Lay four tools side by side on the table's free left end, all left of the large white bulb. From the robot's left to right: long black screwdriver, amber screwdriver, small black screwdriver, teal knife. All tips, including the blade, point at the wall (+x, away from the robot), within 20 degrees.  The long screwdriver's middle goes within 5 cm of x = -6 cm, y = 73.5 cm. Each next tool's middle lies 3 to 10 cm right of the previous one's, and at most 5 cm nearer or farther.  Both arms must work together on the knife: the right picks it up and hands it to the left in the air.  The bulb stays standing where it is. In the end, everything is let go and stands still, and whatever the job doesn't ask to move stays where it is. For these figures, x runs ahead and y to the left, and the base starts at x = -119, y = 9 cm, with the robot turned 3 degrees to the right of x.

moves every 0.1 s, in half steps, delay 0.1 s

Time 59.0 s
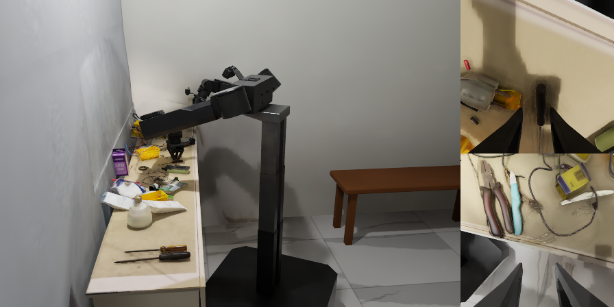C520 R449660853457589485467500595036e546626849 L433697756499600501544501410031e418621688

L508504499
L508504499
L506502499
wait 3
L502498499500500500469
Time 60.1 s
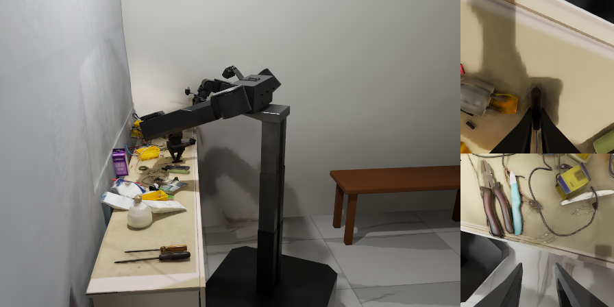C520 R449660853457589485467500595036e546626849 L434697755500600500544500410009e418622688

L501498502500500500491
L500486500
L500474500
L498448501
L494424501
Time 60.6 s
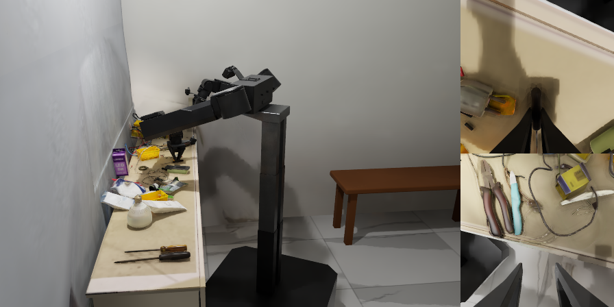C520 R449660853457589485467500595036e546626849 L436694755503600499545498411009e417620688

L489424500502502506491
L489440494
L495472489
L494488492
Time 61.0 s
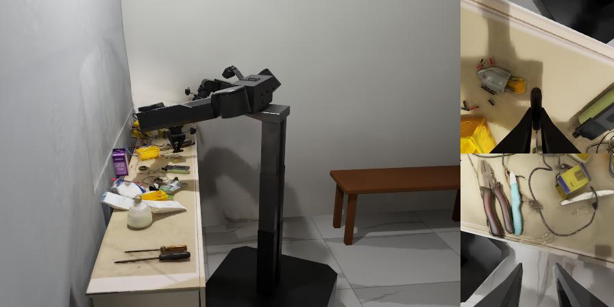C520 R449660853457589485467500595036e546626849 L435683756501600501544500410009e416613688

L494494492
L494494492
L494494492
L493494494
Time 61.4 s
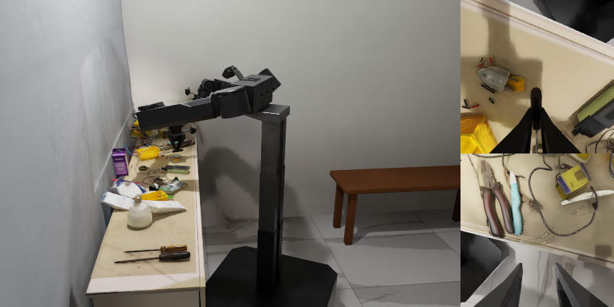C520 R449660853457589485467500595036e546626849 L435683756501600500544500410009e416612688

L497494497
hold
hold
hold
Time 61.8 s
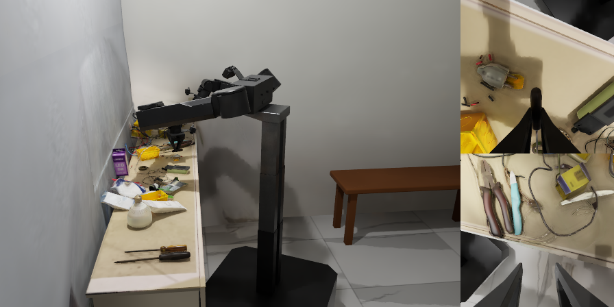C520 R449660853457589485467500595036e546626849 L434683755500600500544500410009e415611686

hold
L499484494503500501491
L499468487
L494456459510500504491
Re503472507 L488452440518498507491
Re503466507 L491456406525498507491e494482357
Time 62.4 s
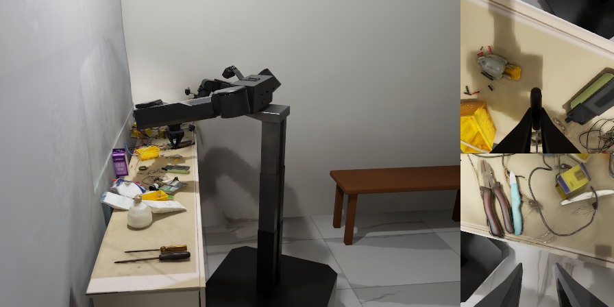C520 R449660853456589484467501594036e546625849 L432676748497600506545506411009e415608674

R507498506 L494460394528498510491e507490338
R502496499 L500462383527500508491
R498498494 L504470387527498508491
R498500494 L509482383525496507491
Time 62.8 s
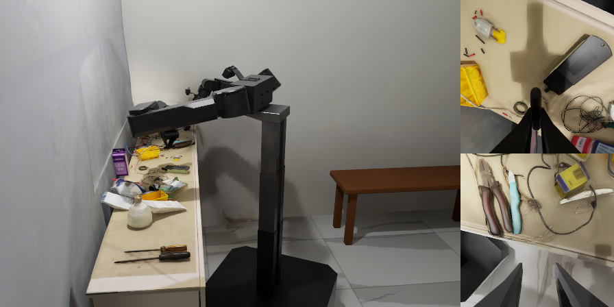C520 R450659854458589486468500595036e546622850 L427669725487596525547528416009e419606642

R498500496e501472506 L509482383523498508491
Re501470506 L506480382521496508491
R507494506 L506482387519494509491
R501496502 L511484387514494507491
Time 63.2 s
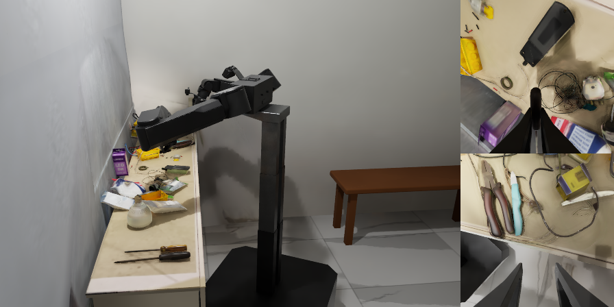C520 R450659854458589486468500595036e546620850 L427666701480590540547544424009e436605611

L512484391511494506491
L510484391508492508491
L515486387504492505491
R496498495e497482503 L515486387502494504491
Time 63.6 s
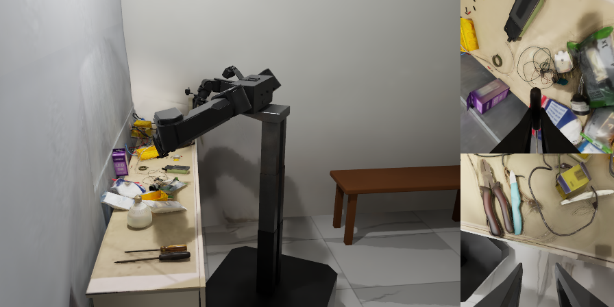C520 R449660853458589485467500595036e546619850 L428663679474585546547553429009e460594591

R492498492502500499500e493482503 L518486384499492503491
R489498485506498498500 L521490380494494502491
R481500476506498498500 L526496378490496498491
R472502464507496497500 L527496380490496496491e587406506
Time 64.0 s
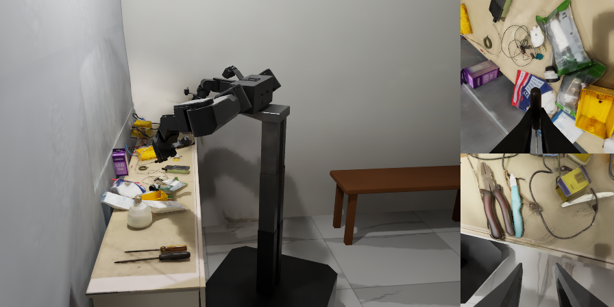C520 R448659852458590488469498595036e544618851 L432659656471585544546553429009e484579584

R460504452507494497500 L520496374488496497491e572406517
R452506438507492497500 L520502359479498492491
R448508435508492499500e446504497 L509494363482502494491
R447510436508492499500e443502494 L515500361481504491491
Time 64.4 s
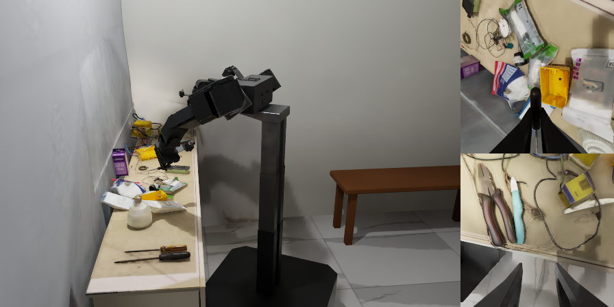C520 R441661844461592493468494595036e537620850 L437658634476589540543546423009e498565586

R450514439511492495500 L517504351476504490491
R447520436509492496500 L517506351476510490491
R445524432510490498500 L520510352476512489491
R448528439510492498500 L520516348473512488491e478474514
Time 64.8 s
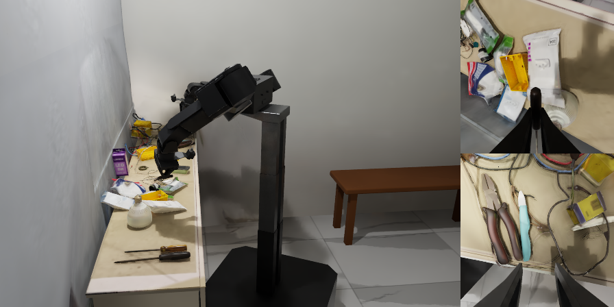C520 R431664835463593500465486593036e527621848 L442659609485595529535533412009e503558589

R450532443507494497500e437502484 L521516350471514488491e468480511
R454540452507494497500e440498482 L525528348469516489491
R459544465509494496500 L521534356470518491491
R469552478505498496500 L520562372474516489491
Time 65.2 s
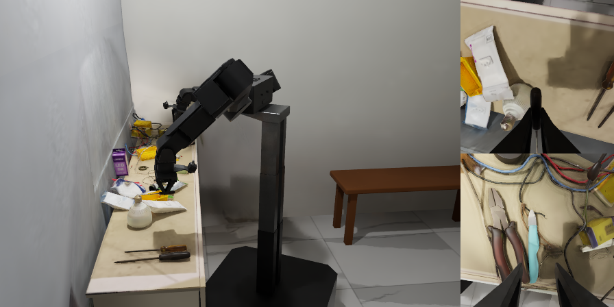C520 R423671826464593504461481590036e517623845 L447663582494599512521513403009e497558589

R473552483503498497500 L517584391477516492491
R483548492 L515604422483510492491
R491548495503500497500 L511610443489504494491e412570487
R498544496 L504596468493504494491e419564493
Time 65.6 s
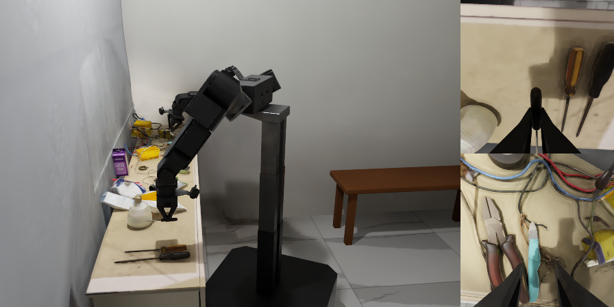C520 R418677825464593507461478589036e512626843 L448683568495600503513503401009e487567586

R500536494 L511580476494502492491
R498524494 L503550481
R500516494 L505536481494498496491
R501514491e490494498 L499524487
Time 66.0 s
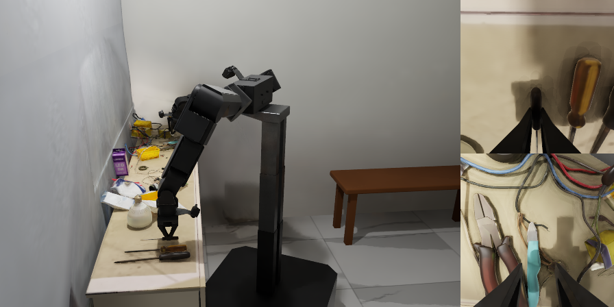C520 R418680825464593507461478589036e511627842 L450695567498600501512501401009e477576586

R501514491e490494498 L501520491
R501510493 L500510489
R495496498 L501504487
R495498498 L500502489
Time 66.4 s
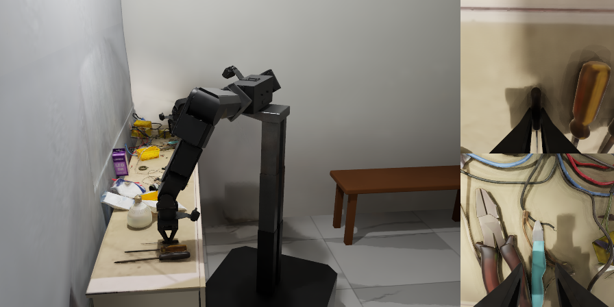C520 R419683824466594507460479589036e511627842 L450697567499600501512501401009e475579586

R495498498 L499504492
R497498497 L500502494499500498517
R497498497 L501502497500500500517
L499502498500500500514
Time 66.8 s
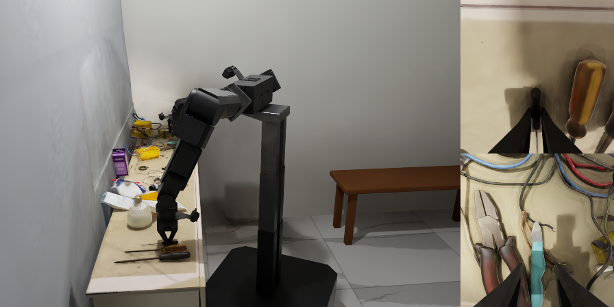C520 R419683824466594507460479589036e510626842 L449698566499600500512500401023e475579586

L504498498
hold
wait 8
R502514499
R503530501499502498500
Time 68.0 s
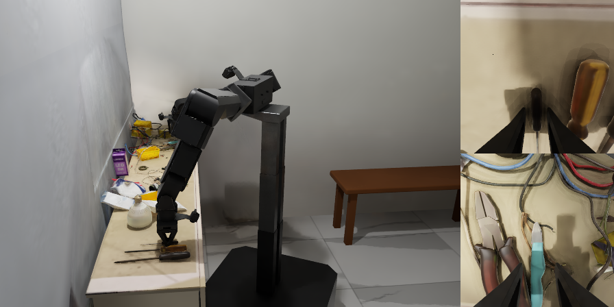C520 R418683824465593506460479589036e510627842 L449698566499600501512501401024e475579586

R504542505
R505548507
R509548507
R509540507
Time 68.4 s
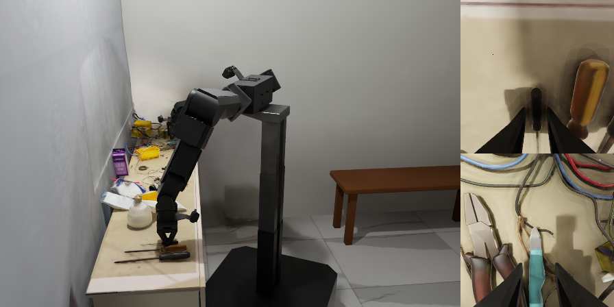C520 R417689825465593507461479590036e509628841 L449698566499600501512501401024e475579586

R507532506
R506528504
R507526501
R507524501
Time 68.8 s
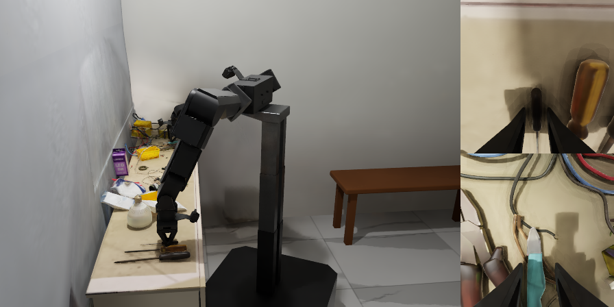C520 R417692826465593507461479590036e508629840 L449698566499600501512501401024e475579586

R507522501
R508520503
R509516501
R508512499
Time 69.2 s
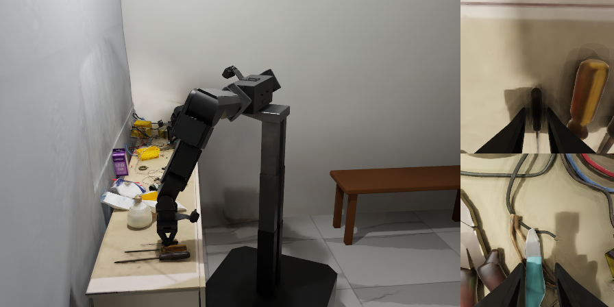C520 R417694827465593507461479590036e508630840 L449698566499600501512501401024e475579586

R507512497
R509512496
R510512498
R508508499
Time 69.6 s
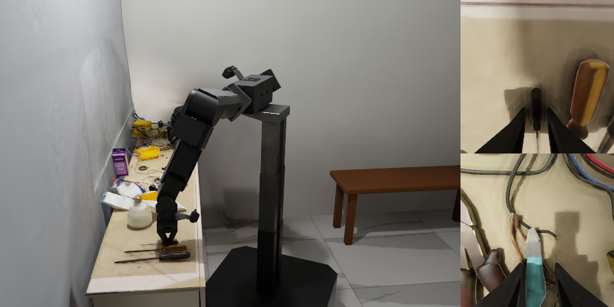C520 R417695827465594507461479590036e508630840 L449698566499600501512501401024e475579586

hold
hold
hold
R501498502500500500464
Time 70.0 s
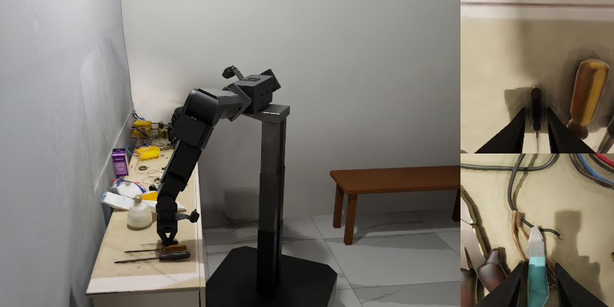C520 R417696827466594507461479590036e508631840 L449698566499600501512501401024e475579586

R501498502500500500464
R501498502500500500479
R501498502500500500481
R501498502500500500481
